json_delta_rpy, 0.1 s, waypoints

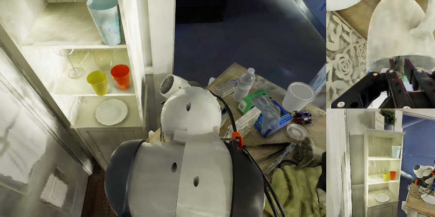R 616 -344 181, 6 -70 -71, 100 9 0, 21. Camera 135 -20 922, 58 -9 -81, -16 -99 0

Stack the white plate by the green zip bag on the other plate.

{"arm": {"position": {"x": -6.5, "y": 37.7, "z": 41.3}, "rotation": {"roll": 0.3, "pitch": 0.3, "yaw": -0.2}}}
